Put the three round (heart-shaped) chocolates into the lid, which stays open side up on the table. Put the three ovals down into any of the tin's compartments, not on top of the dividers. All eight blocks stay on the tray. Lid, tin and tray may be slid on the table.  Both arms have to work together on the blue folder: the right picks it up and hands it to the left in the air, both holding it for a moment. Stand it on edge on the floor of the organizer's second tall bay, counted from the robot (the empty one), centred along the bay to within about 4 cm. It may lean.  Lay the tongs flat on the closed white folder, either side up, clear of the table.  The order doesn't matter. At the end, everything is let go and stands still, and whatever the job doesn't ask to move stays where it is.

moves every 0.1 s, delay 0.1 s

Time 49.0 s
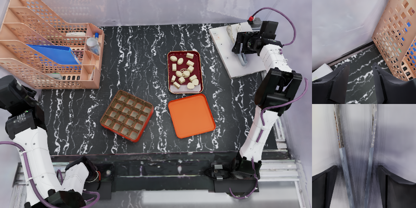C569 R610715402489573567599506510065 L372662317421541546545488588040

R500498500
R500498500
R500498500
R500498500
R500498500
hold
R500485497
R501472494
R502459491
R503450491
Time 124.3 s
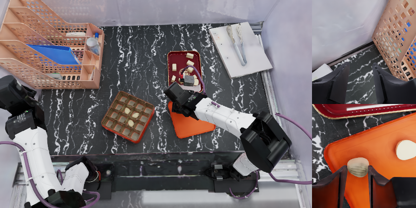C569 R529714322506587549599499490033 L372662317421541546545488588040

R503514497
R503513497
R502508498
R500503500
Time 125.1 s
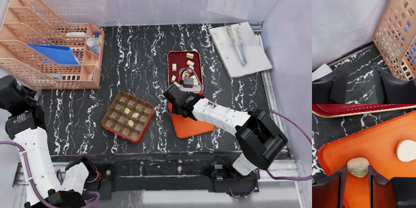C569 R530717321508587548599496489033 L372662317421541546545488588040

R501500499500500500514
R501500499500500500514
R501500499500500500512
hold
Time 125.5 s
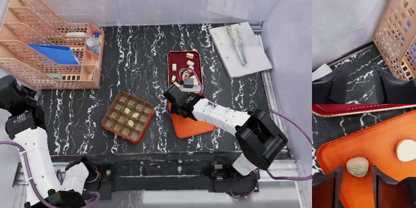C569 R530717321509588547599496489045 L372662317421541546545488588040

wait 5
R499485500
R499472500
R500458502
R499444506
R502447513502491502500
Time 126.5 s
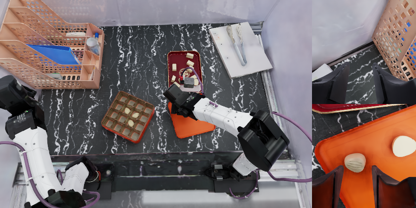C569 R531713320510588547599495489046 L372662317421541546545488588040

R509459516501483501500
R517477520499472499500
R519485527498465499500
R515489532498459501500
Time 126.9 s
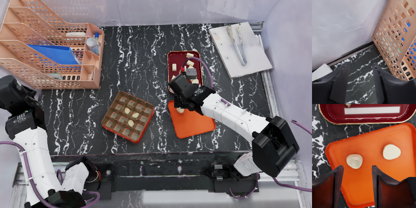C569 R534704325504587549600495501046 L372662317421541546545488588040

R511489534500455503500
R507489535501453504500
R504489538502451505500
R503489540502451505500
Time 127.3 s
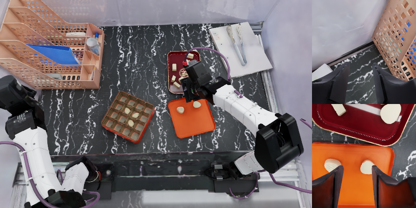C569 R542704333492589544595495529046 L372662317421541546545488588040

R503490541502450505500
R505492537502451505500
R506494531501452505500
R506499525500464505500
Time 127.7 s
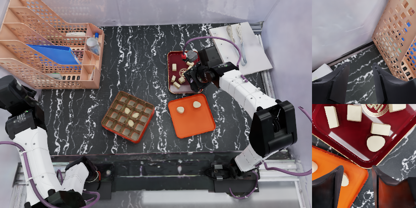C569 R547703346475589538577495563046 L372662317421541546545488588040

R506502522500475505500
R503501515499484506500
R500498512500489506500
R497494509500492506500
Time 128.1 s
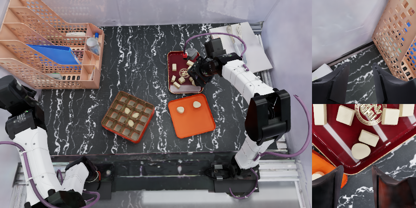C569 R551706354467590529560496580046 L372662317421541546545488588040

R495492506500494506500
R494491505500495506500
R495492504500496506500
R495492504500496506500
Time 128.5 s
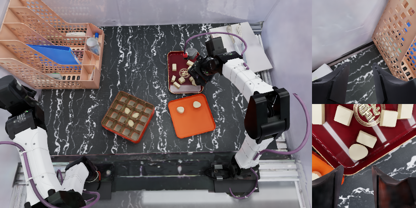C569 R552706355466590528557496582046 L372662317421541546545488588040

R495492504500496506500
R495493504500497506500
R496496502499498504500
R497499499499498503500
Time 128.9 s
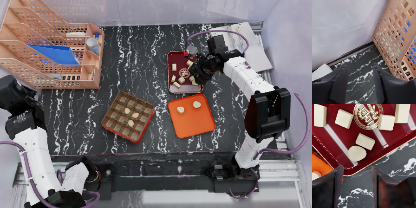C569 R552705357463588528555497583046 L372662317421541546545488588040

R498501498
hold
hold
hold
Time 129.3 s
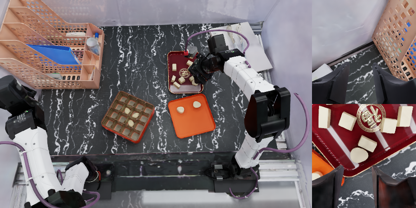C569 R550704356459587527553499585046 L372662317421541546545488588040

hold
R499508500500503499500
R496515500500505499500
R495520501500506499500
R495524500500506499500
R496523501500505498500
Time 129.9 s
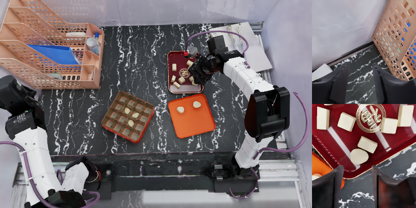C569 R550706356459587527555500583046 L372662317421541546545488588040

R497521501500504498500
R496515502501503498500
R497515501501503498500
R497515500501502498500
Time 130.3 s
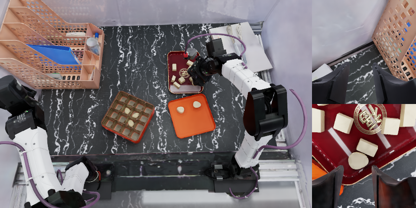C569 R550710357459587528557500582046 L372662317421541546545488588040

R497515499500502498500
R497516498500502498500
R498517498500502498500
R498516498500502498500
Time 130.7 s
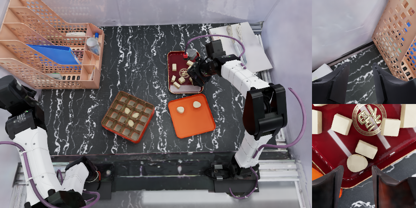C569 R550712357459587529557500582046 L372662317421541546545488588040

R497513499500502498500
R497510499
R497509498
R498509498
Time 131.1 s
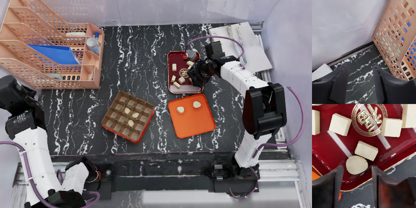C569 R550714357459587529558500582046 L372662317421541546545488588040

R498509497500502497500
R498507497
R499504499
hold
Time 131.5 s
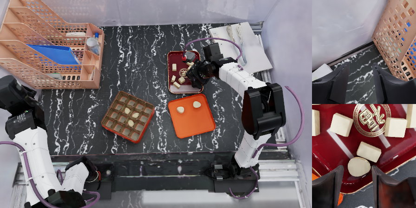C569 R549716356461587529558499581046 L372662317421541546545488588040

R502501502
hold
hold
hold
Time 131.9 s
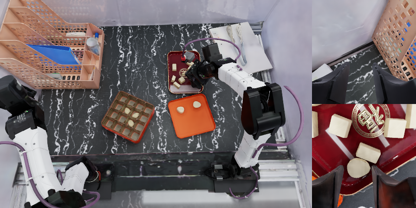C569 R549716357462588530559498581046 L372662317421541546545488588040

hold
hold
R500499499500499501477
R500499499500499501477
R500499499500499501484
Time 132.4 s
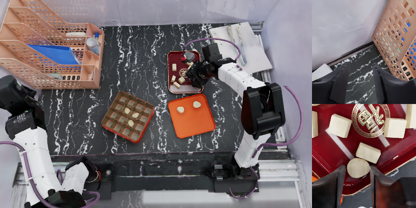C569 R549716357462588530559498581037 L372662317421541546545488588040

R500499499499499501489
R499499499499499501489
R499499499500499501489
R498499499
R498499499
R498487499
R499474499
R499461499
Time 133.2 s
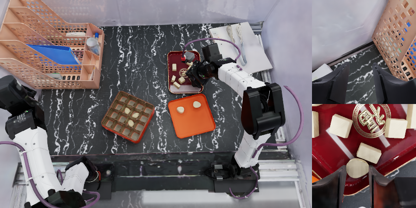C569 R549716356462588529559499581035 L372662317421541546545488588040

R499448501
R497441496503500500490
R496439487504500501490
R495454465504500501490
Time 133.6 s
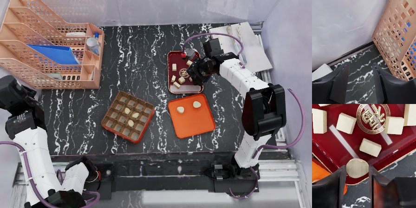C569 R549709355462589526559501581035 L372662317421541546545488588040

R492470449503500500490
R489488433
R487497432
R489499439504503500490
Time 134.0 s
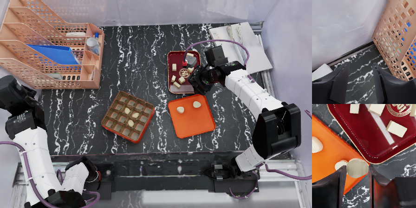C569 R547702338461589524556502583035 L372662317421541546545488588040

R491497445506504500490
R491498451507505500490
R491500457507505500490
R494508472506505500490
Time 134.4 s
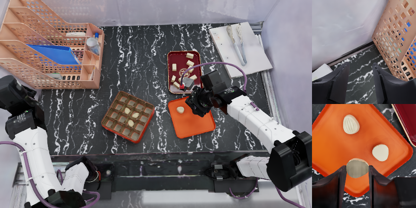C569 R545704316461589523555502584035 L372662317421541546545488588040

R497514485505506500490
R499519500505506500490
R499522506506506500490
R498519510506504500490
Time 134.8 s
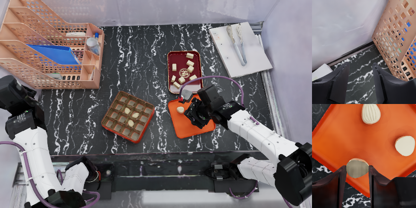C569 R544710307461589524556502583035 L372662317421541546545488588040

R497519511506504500490
R497514512505503500490
R497509511506503500490
R497503511506502500490
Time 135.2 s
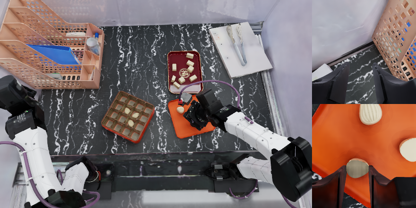C569 R544716307462589525557502582035 L372662317421541546545488588040

R498501509505502500490
R499501507504502499490
R500501505503502499490
R500501504503502499490
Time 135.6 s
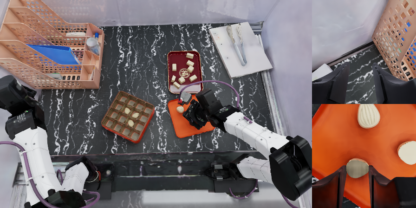C569 R544716309461588527557501582035 L372662317421541546545488588040

R501501504503502499490
R501501504502502499490
R502501502
hold
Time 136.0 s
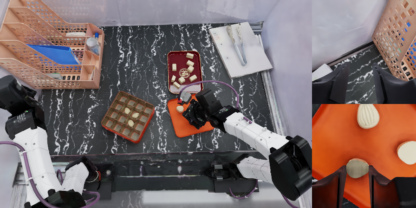C569 R543716309460587528558499582035 L372662317421541546545488588040

hold
R501501501500501499514
R501501501500501499512
R501500500500500499510
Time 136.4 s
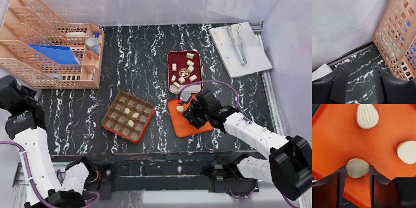C569 R543717309462588529559499581041 L372662317421541546545488588040

hold
R498498500
R498498500
R498498500
R498498500
R498486500
R498474500
R499461500
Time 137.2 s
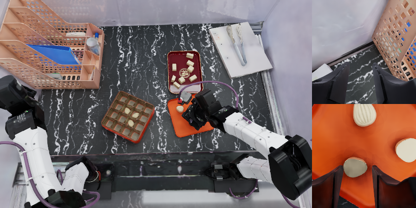C569 R544717310463588530559498581046 L372662317421541546545488588040

R498449503
R508449502
R519454499
R538463497
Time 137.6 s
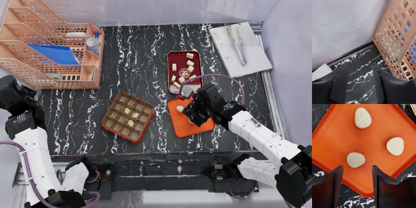C569 R544705311462587531559497581046 L372662317421541546545488588040

R553468498
R549474498
R538478496499495501500
R520483494499493501500
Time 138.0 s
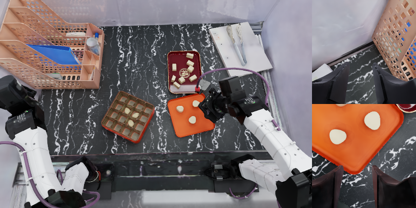C569 R557697312465588532563497577046 L372662317421541546545488588040

R511486495500493502500
R505487497501495502500
R502487499502496503500
R499487501502497503500
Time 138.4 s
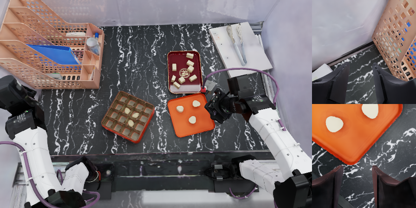C569 R563696311464589528560499580046 L372662317421541546545488588040

R499487502503498503500
R499487503503499502500
R500488503503499502500
R500489502502499502500
